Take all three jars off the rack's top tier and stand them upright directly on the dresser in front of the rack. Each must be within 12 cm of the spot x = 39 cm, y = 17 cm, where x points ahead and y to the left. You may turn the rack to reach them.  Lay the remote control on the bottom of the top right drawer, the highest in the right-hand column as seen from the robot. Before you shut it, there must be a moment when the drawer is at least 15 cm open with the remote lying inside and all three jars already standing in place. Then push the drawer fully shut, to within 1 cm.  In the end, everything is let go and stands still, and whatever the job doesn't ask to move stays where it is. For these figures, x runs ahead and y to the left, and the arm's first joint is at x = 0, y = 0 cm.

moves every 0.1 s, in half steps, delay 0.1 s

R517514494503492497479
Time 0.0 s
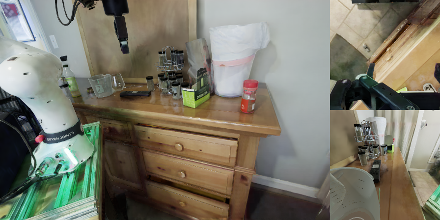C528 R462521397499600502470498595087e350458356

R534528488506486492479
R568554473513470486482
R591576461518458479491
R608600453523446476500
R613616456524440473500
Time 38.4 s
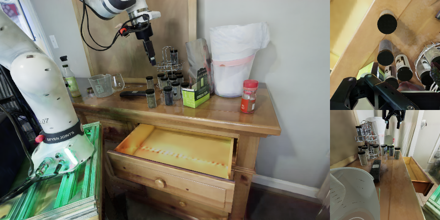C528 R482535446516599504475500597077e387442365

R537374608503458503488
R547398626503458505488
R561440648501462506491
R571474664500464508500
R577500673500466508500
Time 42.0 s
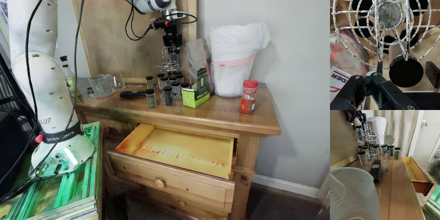C528 R508539500506600504438500579063e429454405

R503500505502500500460
R503500503502500500460
R503502503500500500460
R503502503500500500460
R501502504500500500460
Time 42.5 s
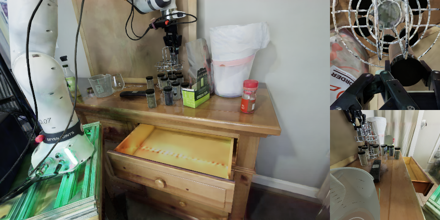C528 R508539501506600505438500579045e429454405

hold
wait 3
R497484497
R494468491
R494446491
R494428493
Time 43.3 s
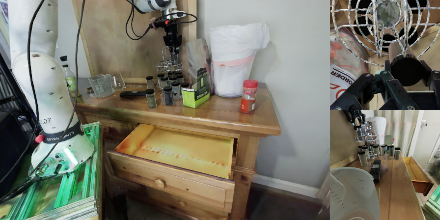C528 R508538501506600505438500579045e429455406

R497398495
R497376497
R498346499
R500328498
R489340488
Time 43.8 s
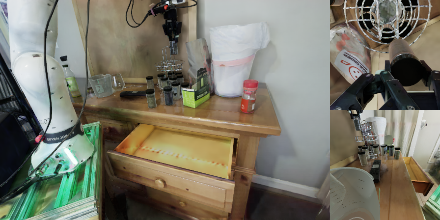C528 R508520502506600505438500579045e428454405

R480362478500504500490
R455408451500512500490
R432442424500520500490
R401472390498530500490
R376492364498538500490
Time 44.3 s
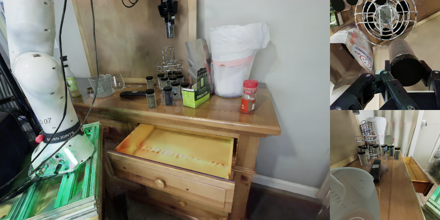C528 R502499496506600505442499581045e422450400

R362524350498540499490
R360552347501542496490
R370594357501538496490
R381626367503536495490
R394650380503534495490
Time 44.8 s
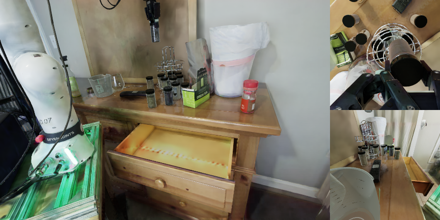C528 R483504478505600502457501590045e406442383

R403660388503534495490
R409662397502532493490
R413660404502532493490
R425664420504526493490
R438668431504522493490
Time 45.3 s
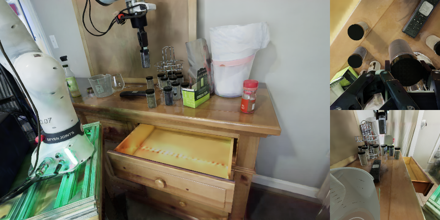C528 R467536461505600500474501597045e394441371

R457666449504516493490
R472662462502512493490
R484634475501510494490
R494610483501508494490
R501578487499506494490
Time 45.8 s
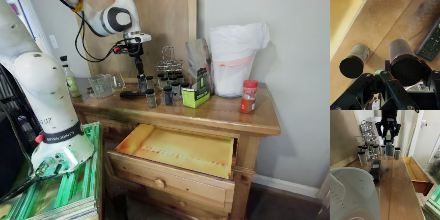C528 R462564456505600502479499598045e395441372

R503558489499504494490
R505544486498504492490
R505538486498504492490
R502528485498504492533
R502516485498504492533
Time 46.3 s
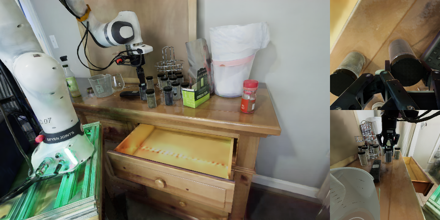C528 R462573457505600502479499598045e400441378

R502508485498504492533
R502504483498504492525
R502502483498504492516
R502502483498504492508
R500502484499504494500
